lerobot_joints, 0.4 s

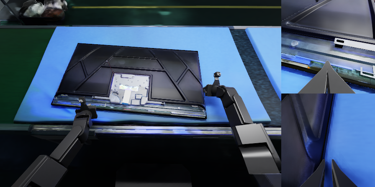R joints -32 22 16 -54 -38 7 48, 591 -298 45, 57 22 -79, 8 -97 -21, 12. L joints 10 -46 -34 86 54 27 -15, 467 397 55, 81 11 -57, 13 -99 -1, 0. Camera 141 98 806, 48 1 -88, 1 -100 0
{"right_j1.pos": -32.0, "right_j2.pos": 21.9, "right_j3.pos": 15.6, "right_j4.pos": -54.0, "right_j5.pos": -38.0, "right_j6.pos": 7.1, "right_j7.pos": 48.4, "right_grip.pos": 12, "left_j1.pos": 9.8, "left_j2.pos": -45.8, "left_j3.pos": -34.1, "left_j4.pos": 85.8, "left_j5.pos": 54.2, "left_j6.pos": 26.9, "left_j7.pos": -15.1, "left_grip.pos": 0}

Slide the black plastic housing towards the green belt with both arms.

{"right_j1.pos": -31.6, "right_j2.pos": 19.8, "right_j3.pos": 16.5, "right_j4.pos": -56.0, "right_j5.pos": -37.7, "right_j6.pos": 6.7, "right_j7.pos": 49.0, "right_grip.pos": 15, "left_j1.pos": 9.9, "left_j2.pos": -45.5, "left_j3.pos": -34.4, "left_j4.pos": 85.9, "left_j5.pos": 54.4, "left_j6.pos": 25.8, "left_j7.pos": -15.1, "left_grip.pos": 0}
